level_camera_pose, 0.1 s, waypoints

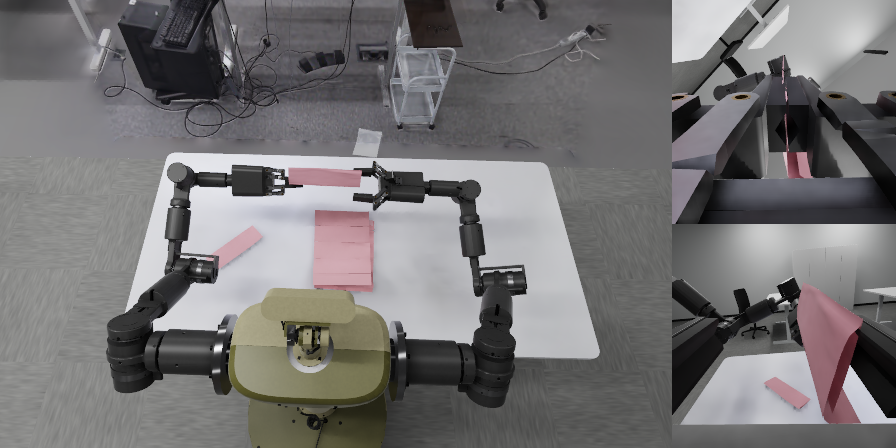R 67 957 628, -100 -2 3, 3 7 100, 76. L -97 1037 683, 100 2 -2, 2 -66 75, 1. Camera 1379, 2 89 46, 100 -2 0
R517739407400498503503507600076 L476759421600502498502434575001

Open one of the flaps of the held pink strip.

R517736408400498503502522598077 L476759422600502498503446584000
